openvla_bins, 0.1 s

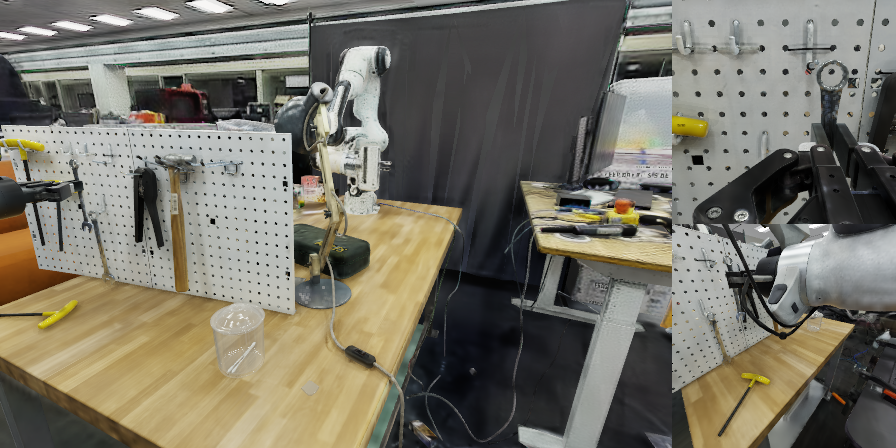R -565 -82 736, 27 -27 92, 96 11 -25, 12. Camera 444, 1 -95 -30

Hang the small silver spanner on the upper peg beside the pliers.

128 128 130 128 128 128 0
